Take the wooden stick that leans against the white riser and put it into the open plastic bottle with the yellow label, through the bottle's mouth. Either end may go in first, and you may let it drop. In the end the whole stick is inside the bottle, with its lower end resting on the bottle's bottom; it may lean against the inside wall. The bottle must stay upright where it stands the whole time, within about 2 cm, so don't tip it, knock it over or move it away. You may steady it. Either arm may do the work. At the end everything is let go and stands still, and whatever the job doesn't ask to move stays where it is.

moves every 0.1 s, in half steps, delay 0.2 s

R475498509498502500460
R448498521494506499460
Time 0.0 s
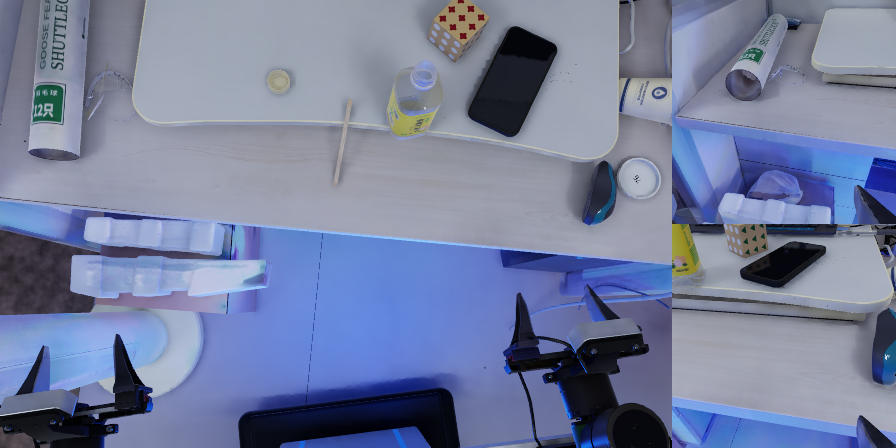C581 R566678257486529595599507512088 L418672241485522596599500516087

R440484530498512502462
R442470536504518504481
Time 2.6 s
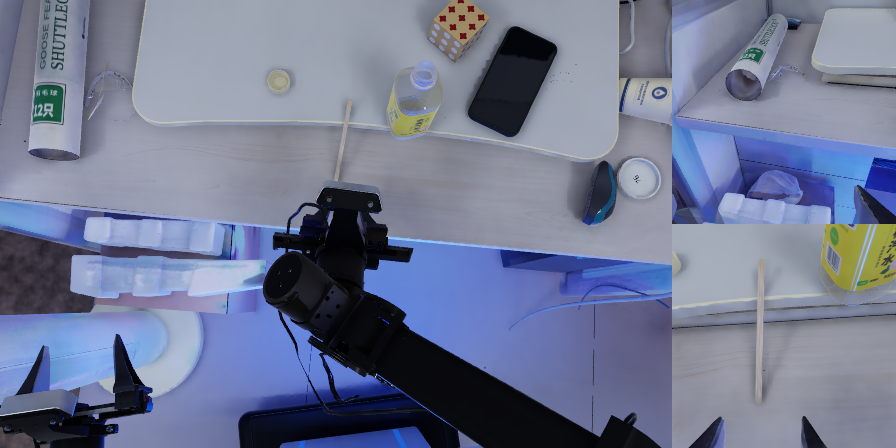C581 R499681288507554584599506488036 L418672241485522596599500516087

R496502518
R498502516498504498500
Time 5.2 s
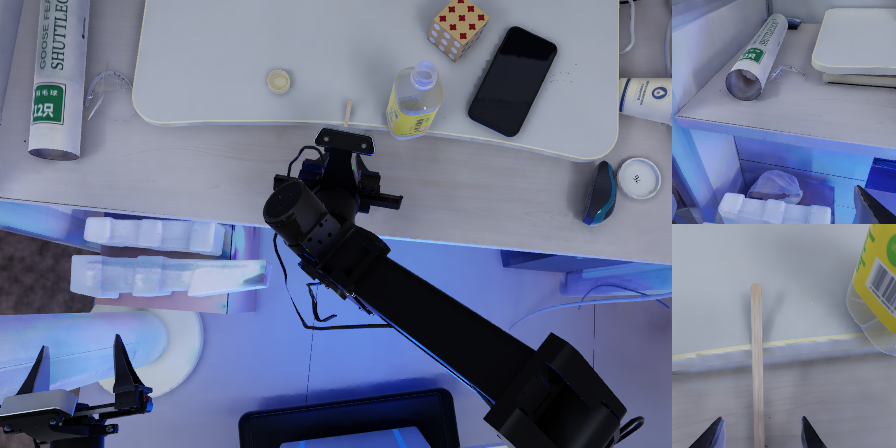C581 R500691307512556582598505482036 L418672241485522596599500516087

R494518515
R495516512
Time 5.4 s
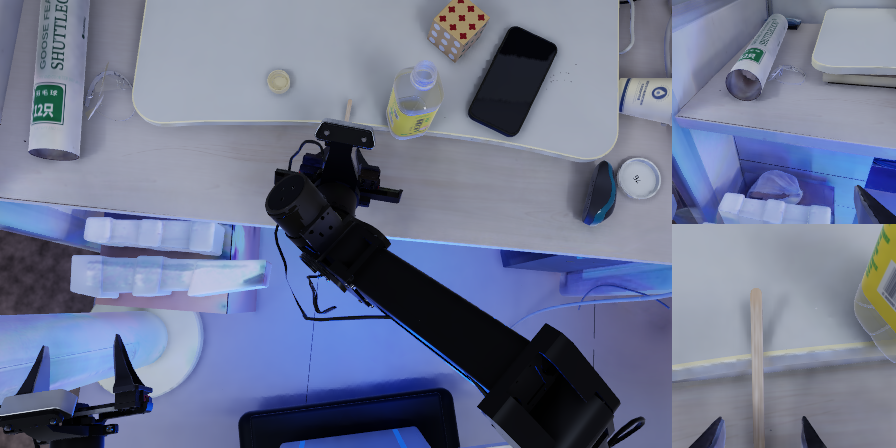C581 R500692310512556582598505482036 L418672241485522596599500516087

R495514512
R495514512
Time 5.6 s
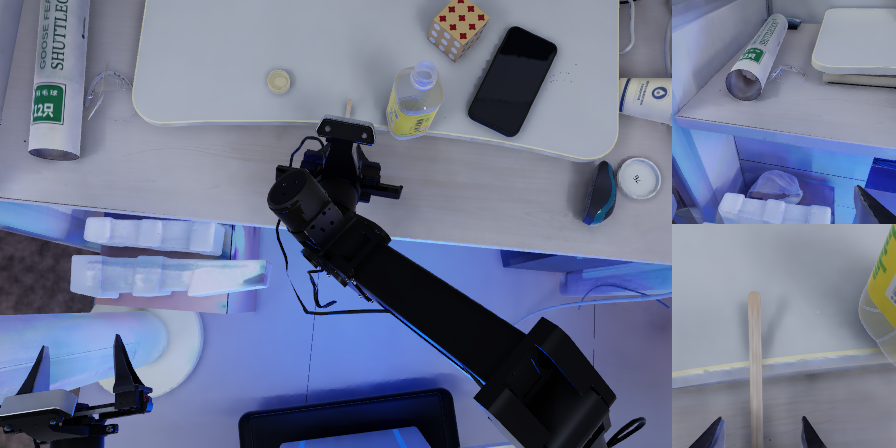C581 R500693311512556582598504482036 L418672241485522596599500516087

R495514513
R493514509
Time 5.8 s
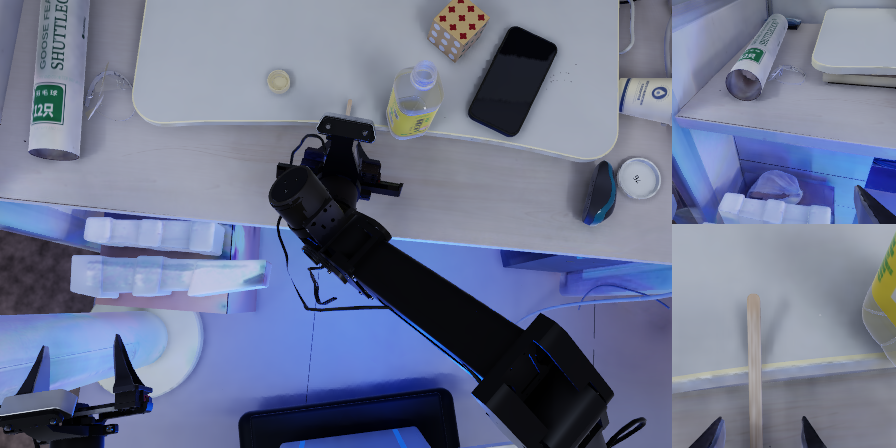C581 R500694312512556582598505482036 L418672241485522596599500516087

R493510505
R492508501
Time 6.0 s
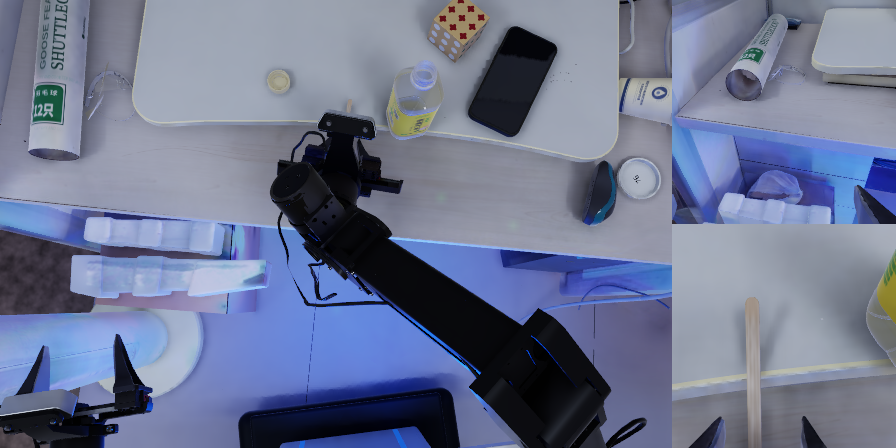C581 R500695313512556582598505482036 L418672241485522596599500516087

R492506499
R494508499
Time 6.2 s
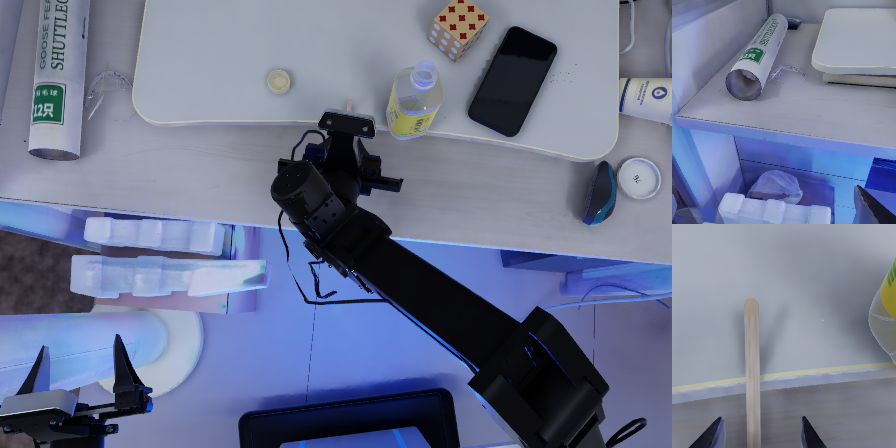C581 R500695314512556582598505482036 L418672241485522596599500516087

R494508499
R496506500
R498506500
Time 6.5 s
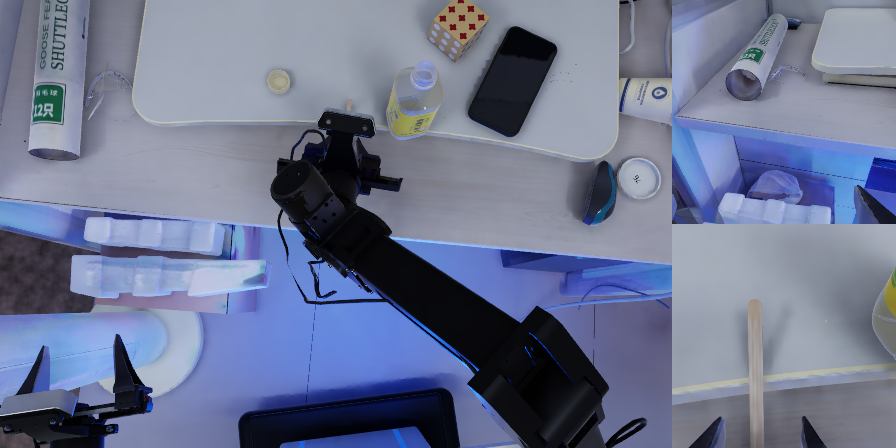C581 R500695314511556582598505483036 L418672241485522596599500516087

hold
hold
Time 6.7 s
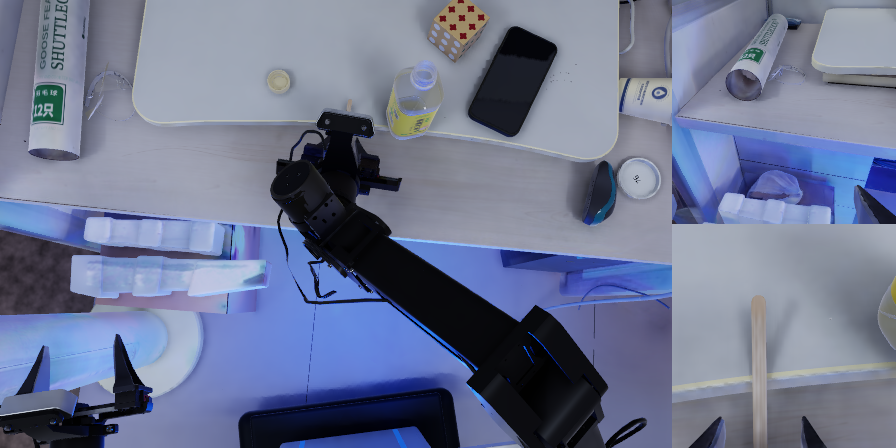C581 R499696314511556582598505483036 L418672241485522596599500516087

hold
hold
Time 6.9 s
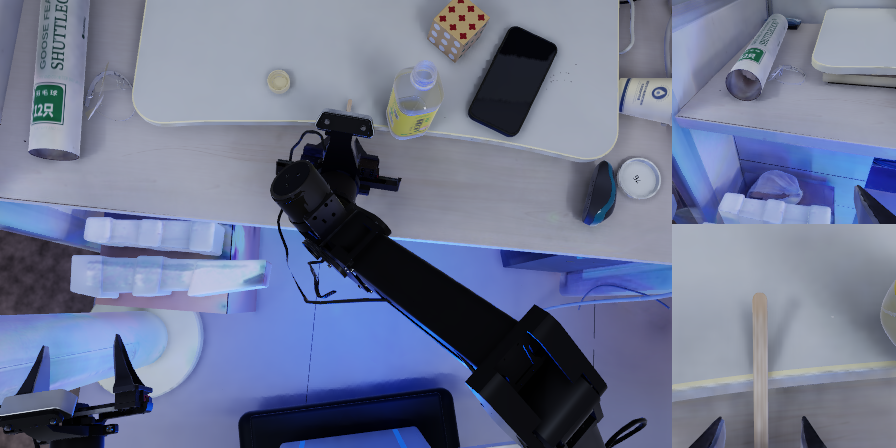C581 R499696314511556582599505484036 L418672241485522596599500516087

R500500500500500500465
R500500500500500500465
R500500500500500500480
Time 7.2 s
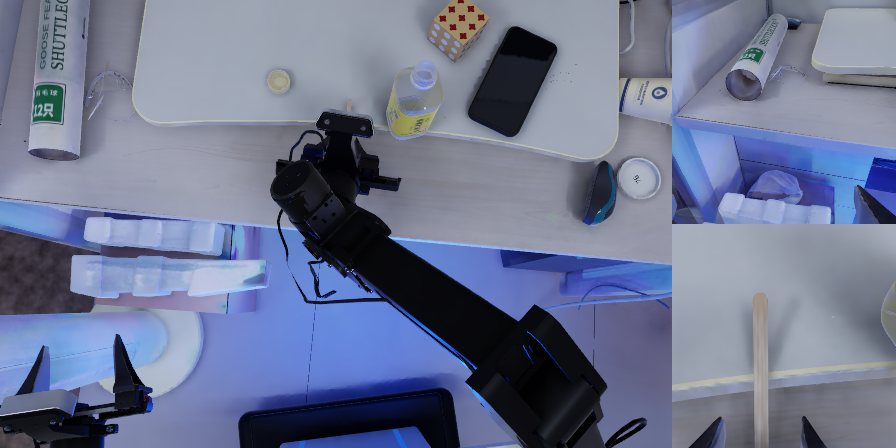C581 R499696314511556582599505484029 L418672241485522596599500516087

hold
hold
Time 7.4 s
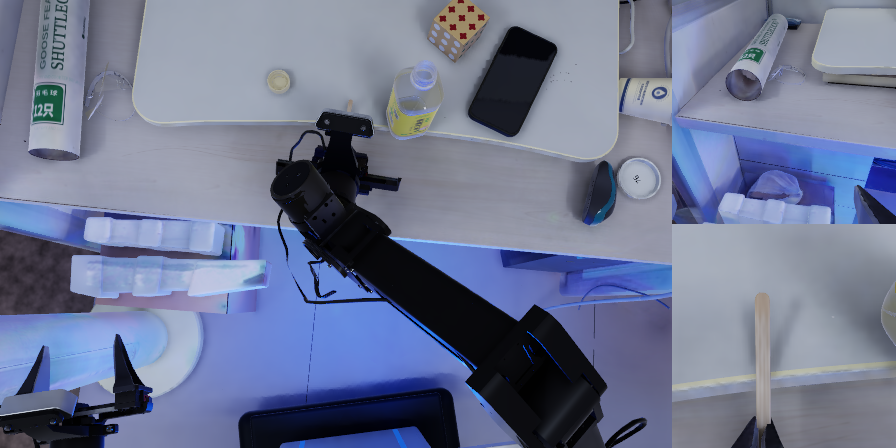C581 R499696314511556582599505484005 L418672241485522596599500516087

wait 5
R500476496508496501497
R499450494514494501497
R496412496526486503497
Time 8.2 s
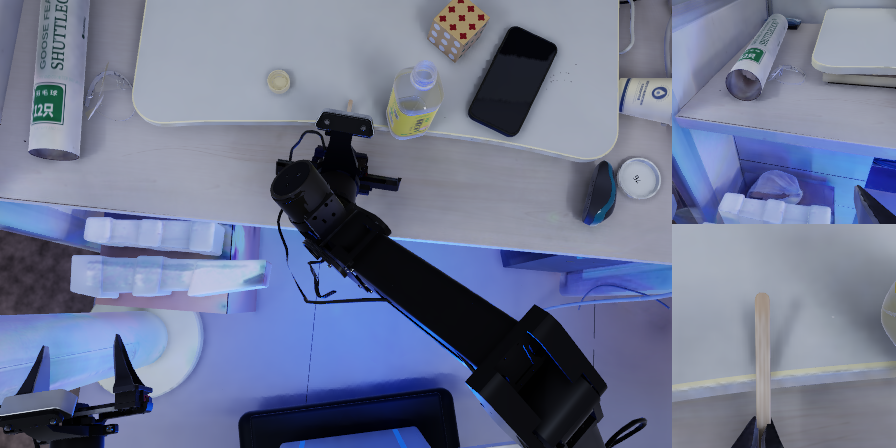C581 R499696313510556582599505484005 L418672241485522596599500516087

R494384499536482504497
R496376502542480504497
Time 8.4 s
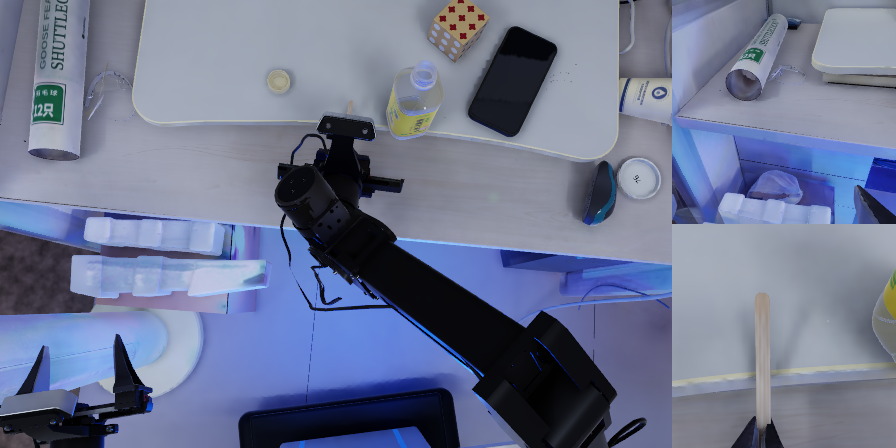C581 R500692312507553584599506488005 L418672241485522596599500516087

R498378502542480504497
R498380502540478504497
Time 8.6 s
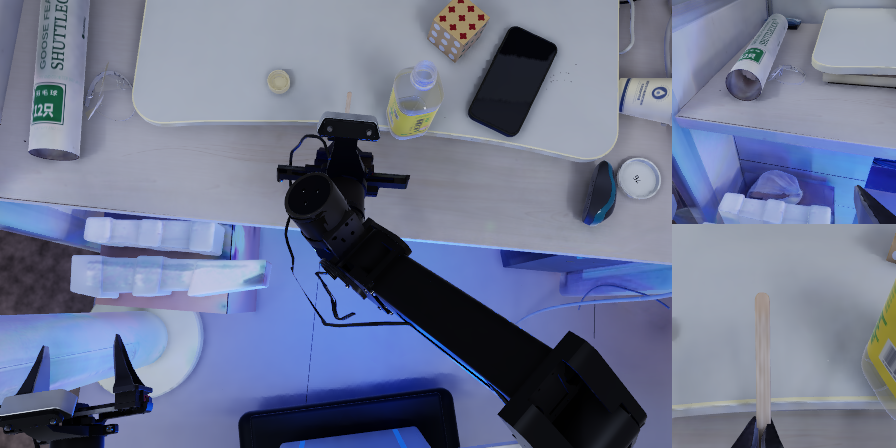C581 R499682312501543590600508494005 L418672241485522596599500516087

R500378504540476504497
R505378507542476504497
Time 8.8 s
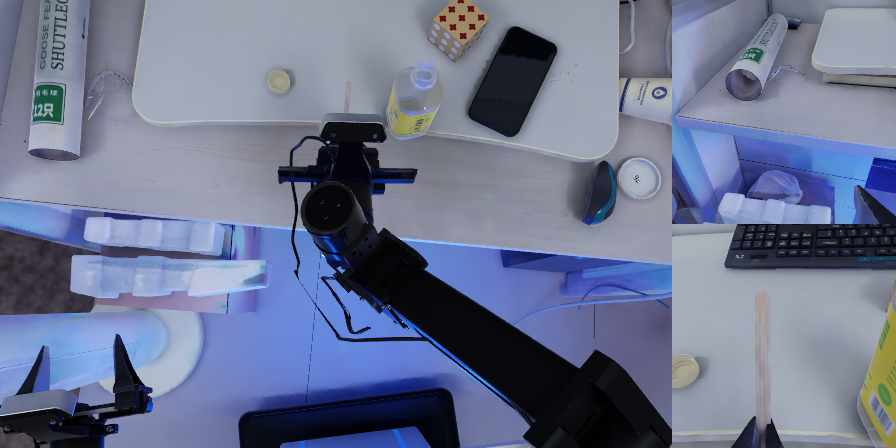C581 R499672312495532595600510502005 L418672241485522596599500516087

R511378507542478504497
R515380508542478504497
